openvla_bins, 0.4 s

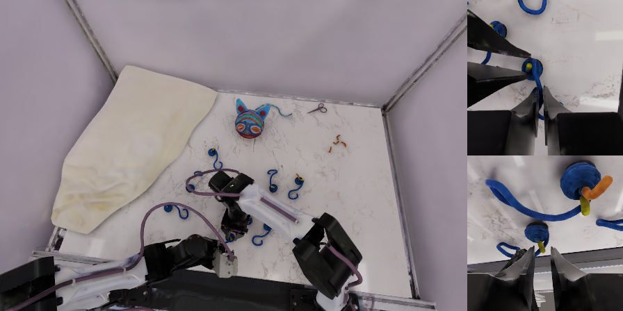R -3 247 791, -3 57 82, 94 29 -16, 19. L -39 275 783, 74 8 67, -5 100 -6, 5. Camera 864, 1 -44 -90

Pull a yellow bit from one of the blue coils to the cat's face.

128 128 128 128 128 128 57 128 128 128 128 128 128 0
